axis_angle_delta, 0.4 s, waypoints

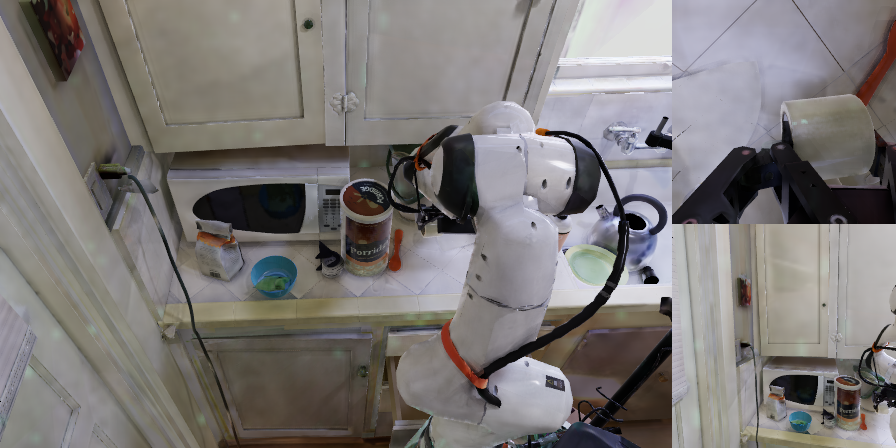R 382 -435 84, 35 -3 -94, 61 77 20, 52. Camera -80 400 1077, 48 -49 -73, -71 -70 0

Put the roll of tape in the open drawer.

position: -9.7 12.0 2.3; rotation: 0.39 0.85 -0.34 9.8; gripper: 1.2
